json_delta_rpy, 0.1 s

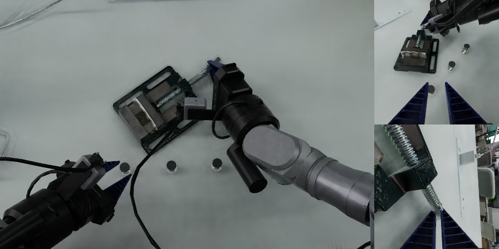R 587 -49 18, 78 38 -50, 56 -4 83, 10. L 357 133 96, 53 -64 -56, -77 -64 0, 32. Camera 189 20 1012, 26 -1 -96, -5 -100 0

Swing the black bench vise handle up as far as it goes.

{"right": {"position": {"x": 1.0, "y": -1.8, "z": 2.6}, "rotation": {"roll": -3.7, "pitch": -0.9, "yaw": 0.9}, "grip": 0.06}, "left": {"grip": 0.30}}
